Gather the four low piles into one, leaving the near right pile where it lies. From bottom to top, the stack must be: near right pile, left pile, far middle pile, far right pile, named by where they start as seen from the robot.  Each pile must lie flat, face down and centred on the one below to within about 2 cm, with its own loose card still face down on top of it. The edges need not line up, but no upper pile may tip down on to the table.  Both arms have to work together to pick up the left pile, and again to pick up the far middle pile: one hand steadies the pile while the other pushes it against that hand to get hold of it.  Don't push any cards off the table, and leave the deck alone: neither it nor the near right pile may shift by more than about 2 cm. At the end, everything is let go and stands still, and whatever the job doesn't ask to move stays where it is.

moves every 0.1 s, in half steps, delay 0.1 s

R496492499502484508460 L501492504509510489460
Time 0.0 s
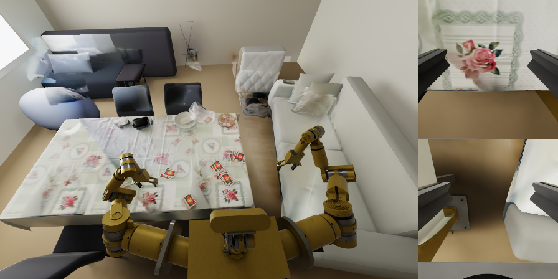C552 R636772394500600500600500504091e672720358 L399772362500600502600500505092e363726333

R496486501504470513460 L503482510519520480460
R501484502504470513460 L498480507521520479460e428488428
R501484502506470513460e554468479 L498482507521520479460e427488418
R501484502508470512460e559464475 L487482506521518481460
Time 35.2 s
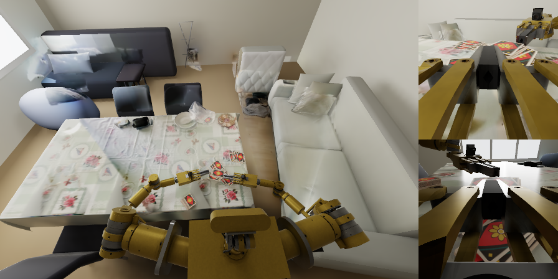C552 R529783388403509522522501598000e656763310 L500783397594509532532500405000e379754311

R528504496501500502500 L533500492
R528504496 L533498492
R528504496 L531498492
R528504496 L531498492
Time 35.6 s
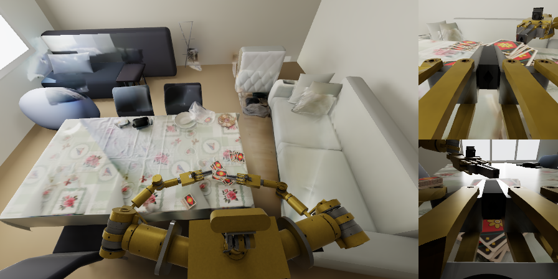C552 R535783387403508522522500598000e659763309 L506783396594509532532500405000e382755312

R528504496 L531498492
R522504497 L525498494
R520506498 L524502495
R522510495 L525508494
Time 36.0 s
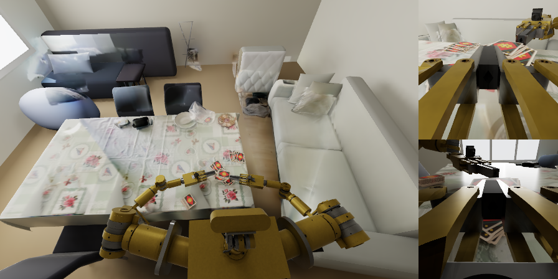C552 R540784387403508522522500598000e662762307 L511784396594509532532500405000e385756312

R520512496 L525510494499502503500
R518514499 L524510495
R516514497 L519510494
R514514498 L517510495498500501500
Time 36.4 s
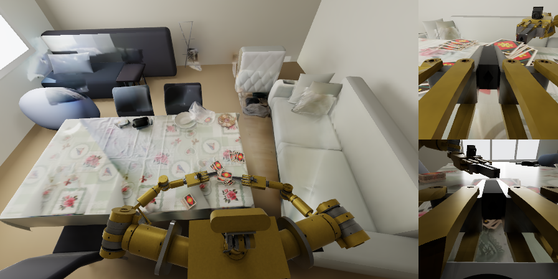C552 R544786386403508522522500598000e664762306 L515786395594510532532500405000e387756313

R510512499 L515510495
R508512500 L513512494499502503500
R508512500 L511510496
R506510498 L510508497
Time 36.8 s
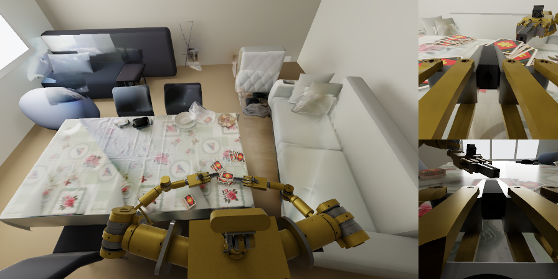C552 R546789385403508522522500598000e664762305 L518789395594512531532500405000e389756314

R504510499 L508508498499500503500
R502510499 L506508498
R502510499 L505508496
R500508500 L505508496
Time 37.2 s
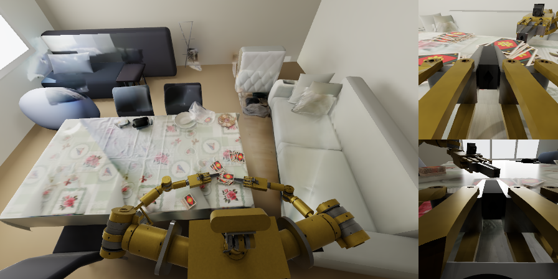C552 R547791385403508522522500598000e663762305 L519791395594513531532500405000e390756314

R501508502 L503508497499500503500
R501510502 L504510499
R502508499 L501508497
L499504498
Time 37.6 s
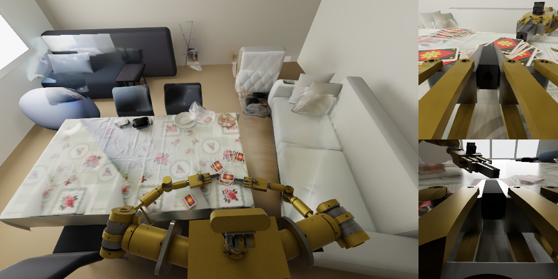C552 R548793385403508522522500598000e663762305 L519793394594515531532500405000e391757315

R502500499 L497502499
R504500499 L496502499
R506502498 L494502500
R508500500 L494500502
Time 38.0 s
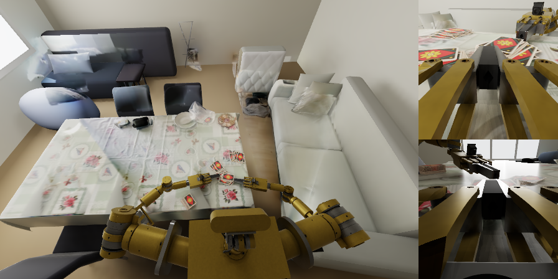C552 R548793385403508522522500598000e663762305 L519793394594514531531500405000e391757315

R512492498 L490490503
R514482498 L486482502
R518464497 L480464504
R522448495 L478446505
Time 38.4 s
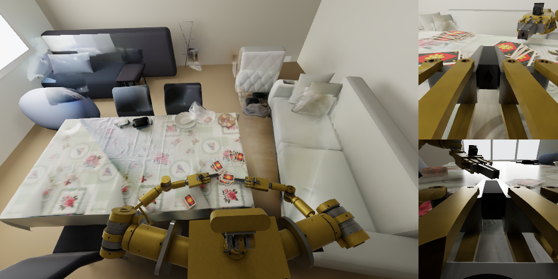C552 R550789384403508521522500598000e666761304 L517790394594514531531499405000e388755315

R521448494 L480444504
R517452495 L482450503
R510474497 L489472504
R504496499 L494494502
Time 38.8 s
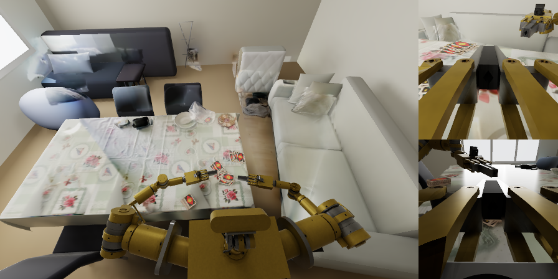C552 R553779383403508521522500598000e673758303 L514779395594514531531499405000e380751317

hold
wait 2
L497498509e504502501
L490494530504500501500e517508501
L482494556509498501500e532516503
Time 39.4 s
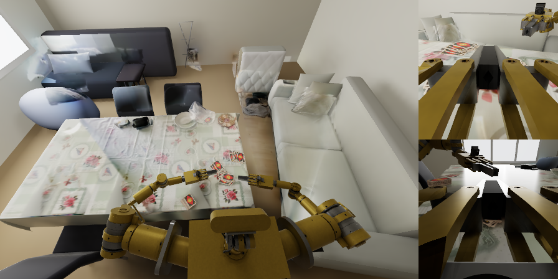C552 R554778383403508521521500598000e674758303 L513779397594514530531500405000e381751318

L474506565505496503500e546522500
L470526559499496504500e554524500
L473544542493498504500e560524498
L483552518486500502500e558522497
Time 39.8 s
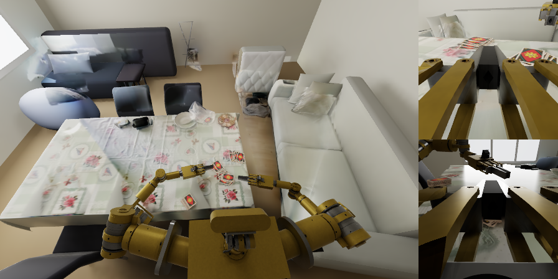C552 R554779383403508521521500598000e674758303 L506784408593518532532504405000e389755318

L492550502485500500500e547516496
L501532496489500499500e530510497
L503510497e515504500
hold
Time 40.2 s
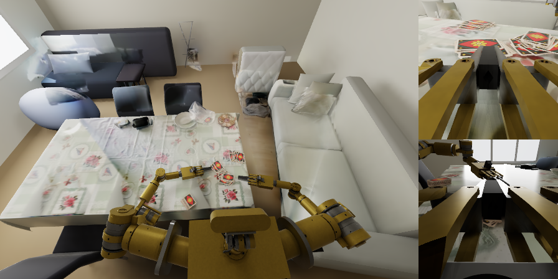C552 R554779383403508521521500598000e674758303 L504793409593521530532496405000e397758317

hold
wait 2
R499504509e494502506
R494514533505502496500e475510514
R487522567508508491500e451518525
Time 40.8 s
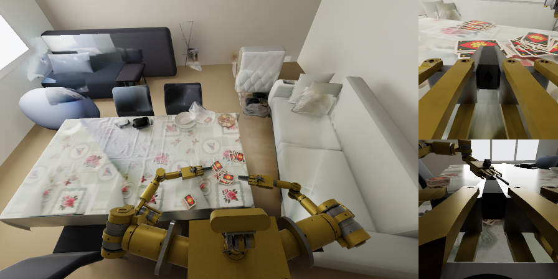C552 R554780385403509522522500598000e672759304 L504793409593521530532496405000e398758317

R479526594508512491500e430524538
R468528608507510489500e411522550
R457526612503510491500e397516561
R444518605500510494500e392506563
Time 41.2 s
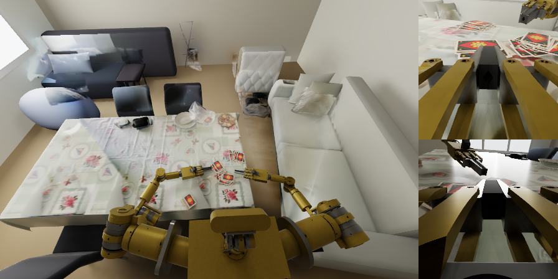C552 R549789404406517529528492596000e657762313 L504793409593521530532496405000e398758317

R432516584496506495500e392496563
R424504565495500497500e397488561
R424496544494498500500e412482554
R435492526494498500500e434482537
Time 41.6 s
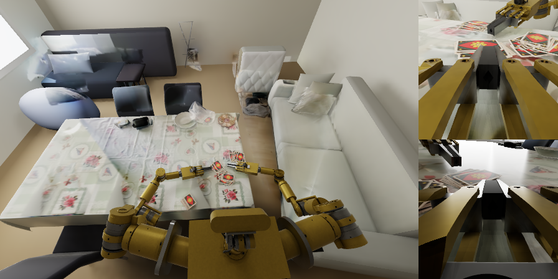C552 R536794420408523531530494595000e637762325 L504793409593521530532496405000e398758317

R457492511e459488523
R481492506e484494509
R494496502
hold
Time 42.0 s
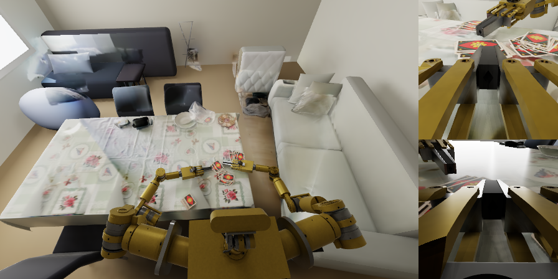C552 R529793422407523529529496596000e629760329 L504793409593521530532496405000e398758317

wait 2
R500502500
R498504501 L500504500
R498504501 L498504501
R498504501 L499504503
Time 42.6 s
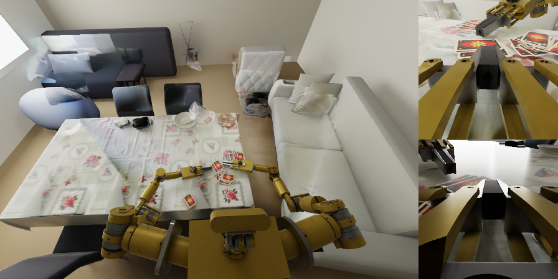C552 R529794422407523529529496596000e629760329 L504793409593521530532496405000e398758317

R498504501 L499504503
R499502503
R498504501 L500502500
R500504500 L500504500
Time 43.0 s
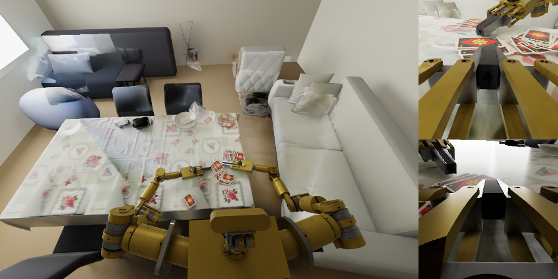C552 R528795422407524529529496596000e629760329 L504794409593522530532496405000e398758317

R500504500 L500506500
R500506500 L500504500
hold
R500502500 L501504502
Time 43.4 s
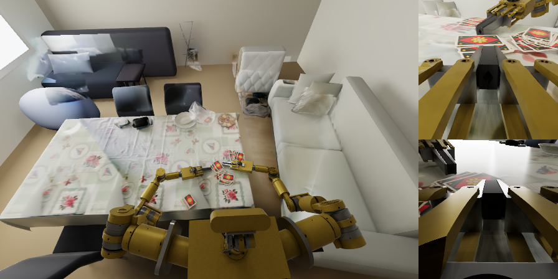C552 R528795422407523529529496596000e628759330 L504795409593522530532496405000e399758317

R500504500 L501504502
R500500500 L500500500
R500500500 L500500500
hold
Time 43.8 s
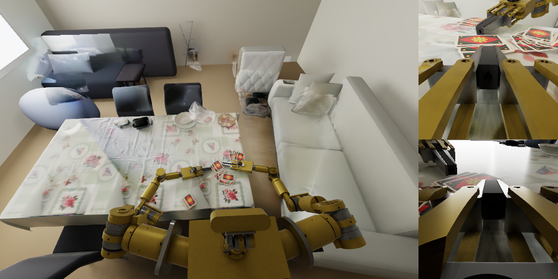C552 R528795422407523529529496596000e628759330 L504796409593521530532496405000e399758318

hold
L500502500
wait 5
R497500499
R496500499
R496500499
R495500497
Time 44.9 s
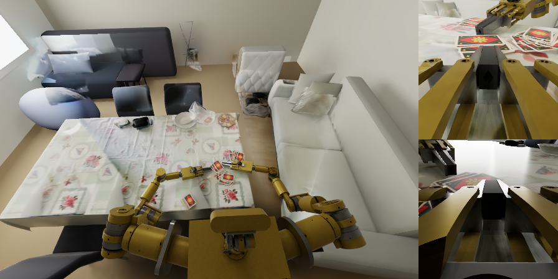C552 R528795422407523529529497596000e628759330 L504796409593521530532496405000e399758318

hold
R497500499
R496500499
R495498497
